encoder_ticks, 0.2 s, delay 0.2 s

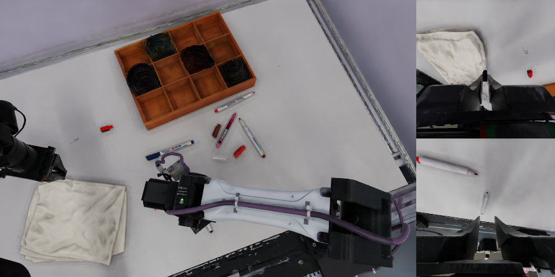R joints 60 116 85 -60 0 42, 151 8 50, -2 0 -100, 31 -95 0, 38. L joints 3 119 98 -71 -9 -58, 373 324 83, -5 14 -99, 87 -48 -11, 11. Camera 152 4 755, 26 -9 -96, -34 -94 0
2726,3365,3012,1366,2047,2530,38,2085,3404,3167,1237,1946,1393,11

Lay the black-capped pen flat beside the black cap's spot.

2726,3365,3012,1366,2047,2530,38,2089,3288,3132,1215,1842,1650,0
